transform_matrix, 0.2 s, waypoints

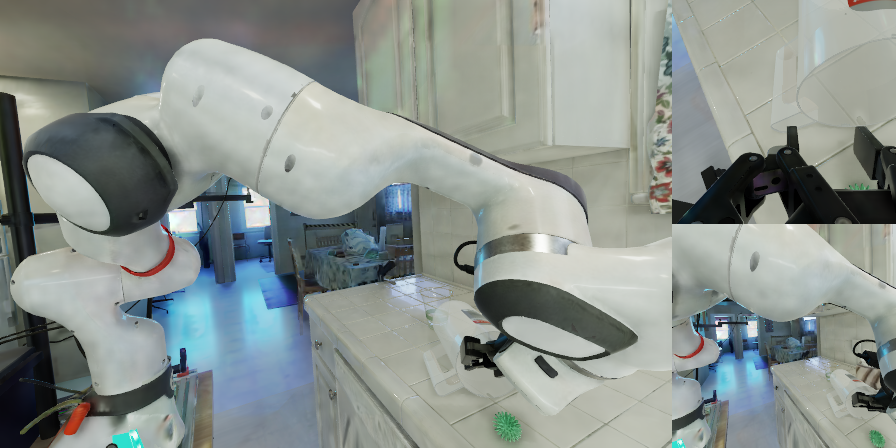R 543 -313 98, 23 72 -65, 83 -50 -26, 46. Camera 141 -602 388, 44 90 -7, 89 -44 -7
matrix: 0.513 0.825 0.235 0.543 0.474 -0.501 0.724 -0.313 0.715 -0.260 -0.648 0.098; gripper: 0.046

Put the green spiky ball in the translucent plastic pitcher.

matrix: 0.434 0.854 0.287 0.532 0.533 -0.501 0.682 -0.350 0.726 -0.143 -0.672 0.084; gripper: 0.067
